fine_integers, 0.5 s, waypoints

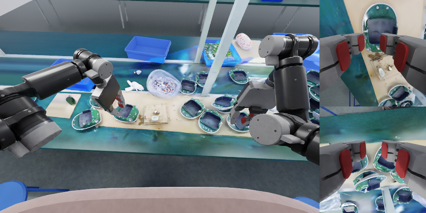R 454 -420 193, 1 0 -100, 17 99 0, 42. L 577 228 132, 18 -7 -98, 92 -34 19, 42. Base. Camera 77 1 811, 61 -2 -79, -1 -100 1
45442,-42000,19261,2682,31166,41,4219,57695,22824,13179,24413,17050,1659,4160,0,0,0

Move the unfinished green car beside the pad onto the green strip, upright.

45242,-41998,19061,2674,31165,36,4205,57064,20031,10379,24570,16122,2062,4152,-45,-7,-14
